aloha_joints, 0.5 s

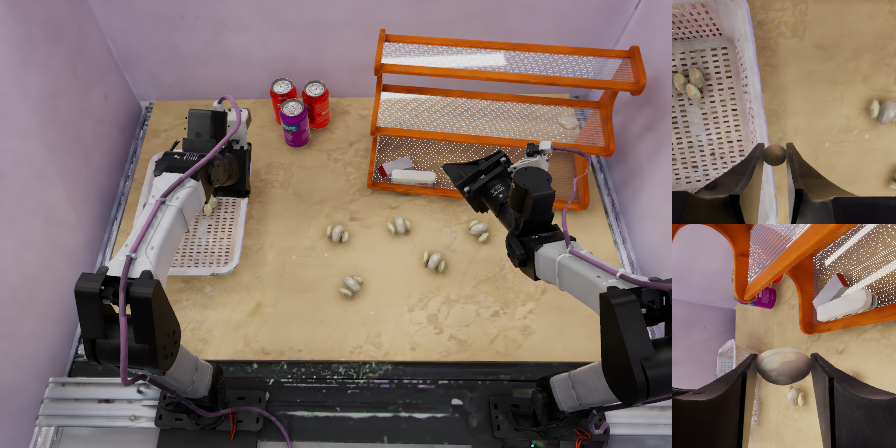R joints 13 84 41 30 -7 60, 417 -151 183, 91 35 -24, -3 -52 -85, 42. L joints -5 88 76 -39 2 -1, 388 264 176, 61 -9 -79, -10 -99 4, 18. Camera -158 29 963, 51 5 -86, 3 -100 -4
[-0.085, 1.538, 1.325, -0.681, 0.037, -0.016, 0.20, 0.225, 1.469, 0.707, 0.524, -0.130, 1.045, 0.47]

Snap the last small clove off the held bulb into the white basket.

[0.130, 2.103, 1.792, -0.969, 0.028, 0.111, 0.00, 0.048, 1.502, 0.873, 0.459, 0.155, 0.132, 0.00]
